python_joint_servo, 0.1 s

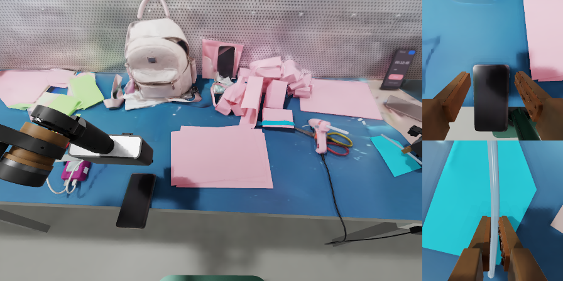R joints 25 30 129 65 -52 39 -47, 586 -629 34, 17 11 -98, 55 -83 1, 6. L joints -66 80 50 -128 -84 40 -107, 496 213 114, 30 0 -95, -3 -100 -1, 39. Base. Head 0 57. Camera 237 1 587, 57 1 -82, 1 -100 0
right.servo_j([0.441, 0.529, 2.259, 1.142, -0.911, 0.677, -0.818])
right.gripper.move(0.006)
left.servo_j([-1.149, 1.391, 0.872, -2.240, -1.468, 0.697, -1.870])
left.gripper.move(0.039)
base.move(0.000, 0.000, 0.000)
head.move(0.001, 0.999)

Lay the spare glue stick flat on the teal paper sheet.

right.servo_j([0.422, 0.533, 2.259, 1.143, -0.906, 0.662, -0.827])
right.gripper.move(0.000)
left.gripper.move(0.040)
